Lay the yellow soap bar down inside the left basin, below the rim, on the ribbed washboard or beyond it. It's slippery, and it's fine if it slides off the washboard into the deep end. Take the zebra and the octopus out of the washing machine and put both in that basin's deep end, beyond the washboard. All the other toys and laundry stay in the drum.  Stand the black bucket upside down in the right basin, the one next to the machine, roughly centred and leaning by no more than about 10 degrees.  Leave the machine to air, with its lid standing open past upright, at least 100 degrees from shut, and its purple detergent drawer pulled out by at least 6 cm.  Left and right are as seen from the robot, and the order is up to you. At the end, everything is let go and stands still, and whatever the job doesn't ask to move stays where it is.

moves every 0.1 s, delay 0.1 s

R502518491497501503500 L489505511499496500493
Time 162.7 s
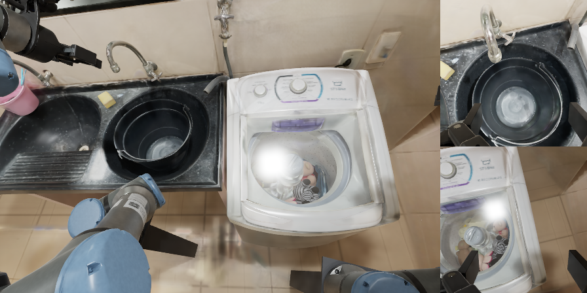C561 R603603320510589545597501476088 L394599375511587547597501475087

R504537483493502507500 L477510522498493499493
R506560471490503513500 L460519537496487499493
R505569465489504516500 L451524544496484499500
R501575459489505520495 L446530548496482500500
R497574458490505521495 L446533548496482500500
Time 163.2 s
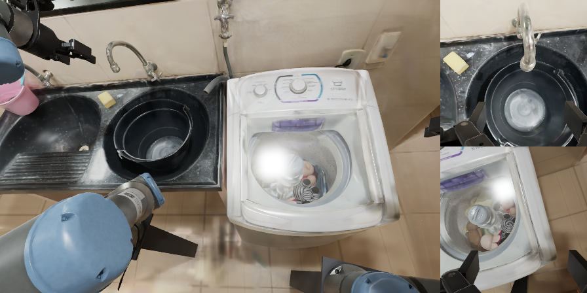C561 R604625309497594533595514471088 L380607388505589545600499491080

R492573457493506525492 L448539546496482499500
R488572456495507527500 L449542545496482499500
R482570455499509531493 L452546542497483499500
R477567455502510534500 L454550540496483499500
R472562459510514537490 L457555537497483499500
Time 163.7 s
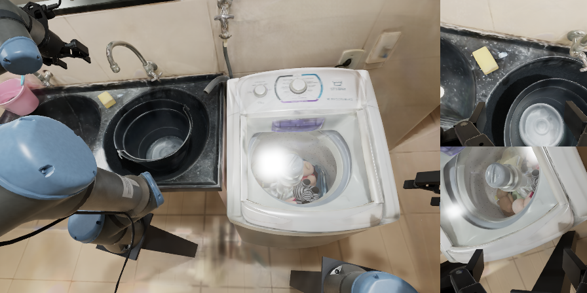C561 R599658289460588528578548459078 L357625408494592539598498519080

R469557464516517539494 L459559535497483499500
R473550473523514533486 L463562533497484499500
R478546480527510527491 L466565531497484499500
R484552487524500519491 L471568528497485499500
R486561489519494517500 L474570526498485500500
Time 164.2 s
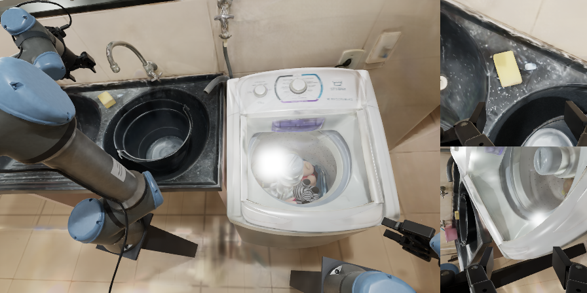C561 R587683275432545558534589470061 L340653424486594532590498543080

R484568491514491516500 L478573521498485500500
R481568492512494518500 L480573518498485500500
R483557502508496515500 L486562512498488500500
R489546512506497510500 L490550509498491500500
R495523512503498504500 L495525505500496500500
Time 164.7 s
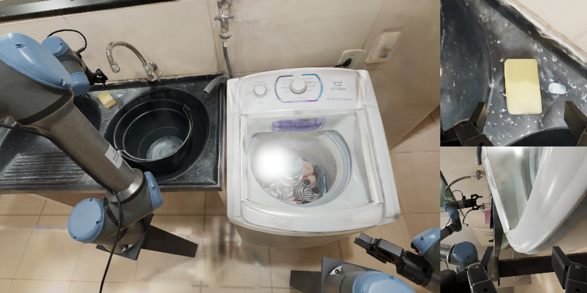C561 R580711273419514557511599492060 L331683432480595526579500562080

R498510505 L497511502
hold
hold
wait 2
R500500501 L499505501500499500494
R501499502 L499511503500499500494
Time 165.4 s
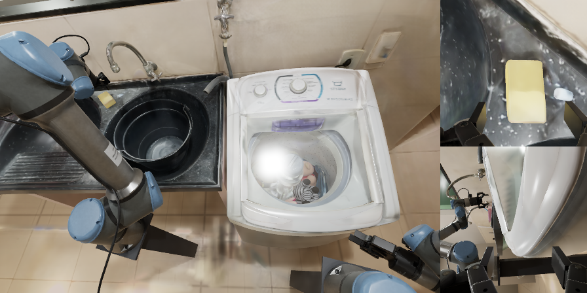C561 R579715275418511556509599494060 L329688433479595525577500564080

R501498504 L499516503500499500494
R501498504 L499517504
R500499504 L499515503
R500499504 L499516503
R500500505 L499515503
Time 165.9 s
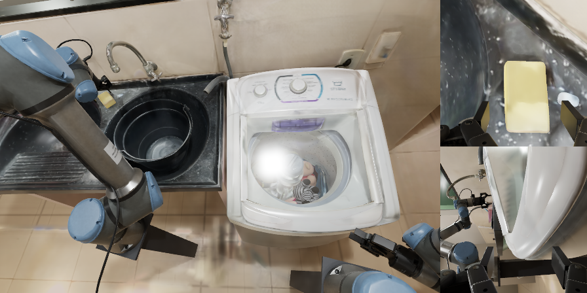C561 R580714277418511556509599494060 L329694434479594525576500564074

R500500505 L498517504
R500500504 L498513503
R500500504 L498514504
R500500504 L497514504
R500500505 L496517505
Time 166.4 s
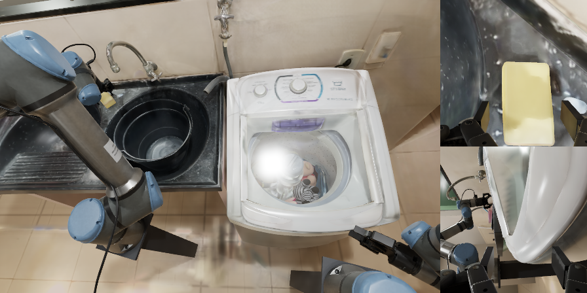C561 R580714279418511556509599494060 L328700436479595525576500564074

R500500504 L497511503
R500499502499500501500 L498506502499499500460
R500497501498500502500 L499501501500499500460
R500494500497501504500 L500502501500499500460
R501492500496501504500 L501502500500500500460
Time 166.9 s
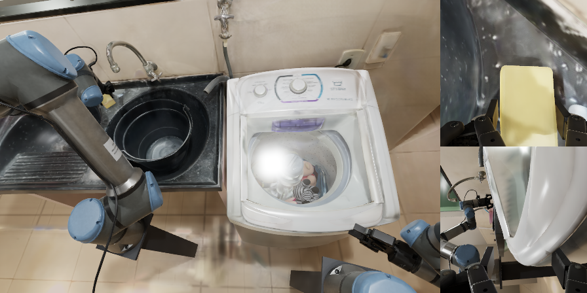C561 R580714280418510556507599493060 L327704437479595525576500565056

R501489500494501506500 L501502500499500500460
R502486500492501507500 L501502499499500500460
R501481499492501505500 L499489498499500500460
R501477499492500502500 L498476496
R500473499492500500500 L497465495
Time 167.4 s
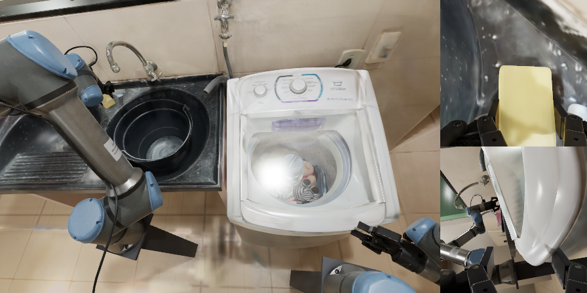C561 R580707280418509556499598483061 L327702436479595524576500565054

R500471500491500501500 L496464495
R500474500493500501500 L497477497
R500480501495500501500 L498489499
R500485501496500500500 L500498501
R500487501496501500500
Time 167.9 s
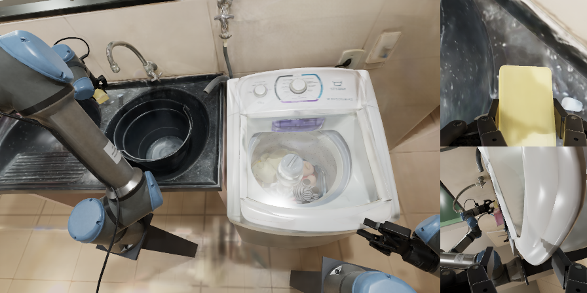C561 R580697279417515554499596472061 L326692435479595524576500565054

R500488501497500500500
R500489501497500500500
R500492501
R500492501498501500500
R500493501498501501500
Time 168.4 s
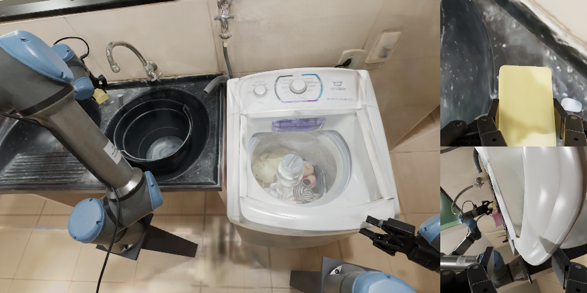C561 R580692280417518553499595467061 L326692435479595524576500565054

R500492501
R500493501498500501500
R500494501
R500494501
R500495501499500500500
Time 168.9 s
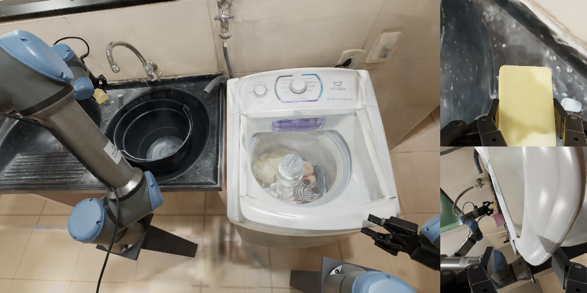C561 R580689280417518553498594465061 L326692435479595524576500565054

R500495501
R500496501498500500500
R500496501
R500497501
R500497501
